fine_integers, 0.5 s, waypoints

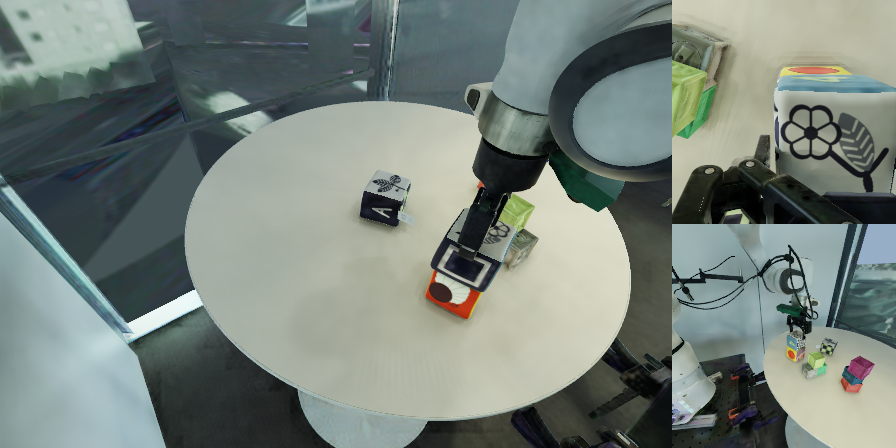R 491 92 143, 0 0 -100, -37 93 0, 87. Camera 319 455 523, 58 -39 -71, -56 -83 0
49113,9219,14332,5919,-30807,24,8699

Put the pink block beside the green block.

51513,3324,22532,5318,-30914,-23,8732
